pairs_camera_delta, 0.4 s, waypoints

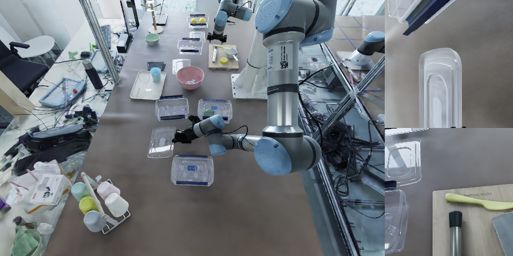R 187 -678 1569, 0 9 100, 99 16 -2, 88. L -104 74 1154, -76 34 55, 65 48 59, 8. Camera 1015, 0 -59 -81

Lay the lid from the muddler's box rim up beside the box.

R: position x=+0 y=+0 z=+0 | L: position x=+6 y=+3 z=+5 grip=+25
